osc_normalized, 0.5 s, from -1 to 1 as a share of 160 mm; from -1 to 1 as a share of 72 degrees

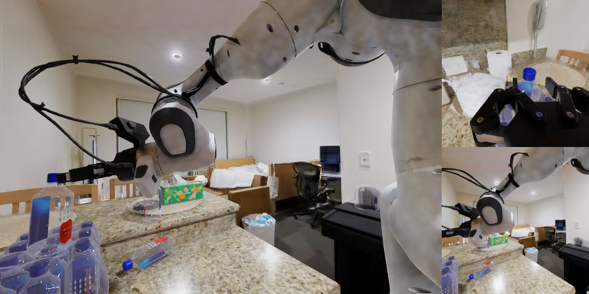R 585 355 345, 65 74 -17, 75 -66 0, 58. Camera 32 397 400, 72 -70 2, -70 -72 -2

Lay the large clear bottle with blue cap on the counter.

[0.110, 0.121, -0.007, 0.000, 0.000, 0.000, -0.32]
